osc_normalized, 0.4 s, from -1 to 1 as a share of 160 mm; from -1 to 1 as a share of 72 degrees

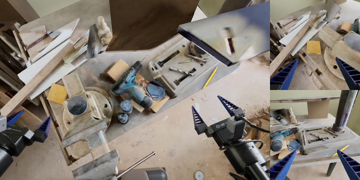R 340 -309 134, 93 28 -25, 29 -96 1, 103. L 346 303 134, 79 -25 -56, -28 -96 3, 103. Camera 237 -43 729, 28 -2 -96, -8 -100 0

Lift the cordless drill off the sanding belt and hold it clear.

[0.001, 0.000, 0.003, 0.451, 0.140, -0.123, -0.39, 0.000, 0.000, 0.000, 0.000, 0.000, 0.000, -1.00]
